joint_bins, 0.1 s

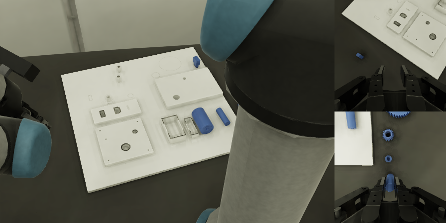R joints -212 -90 140 -139 -90 -41, 369 -327 52, 0 0 -100, 15 -99 0, 15. L joints -202 -92 140 -161 -99 21, 440 173 119, 30 -30 -91, -71 -70 0, 29. Camera -126 4 716, 67 -12 -73, -17 -98 0

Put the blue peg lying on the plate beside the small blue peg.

128 128 128 128 128 128 0 128 128 128 128 128 128 86
